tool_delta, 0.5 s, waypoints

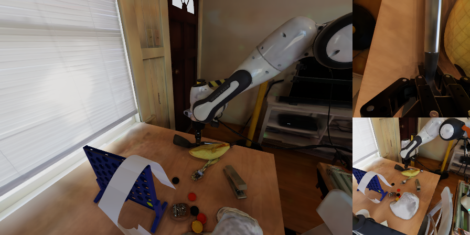R 98 515 637, 0 100 0, -14 0 -99, 20. Camera 532, -3 47 88, 100 5 0

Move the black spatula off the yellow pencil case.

R499501438500500500480
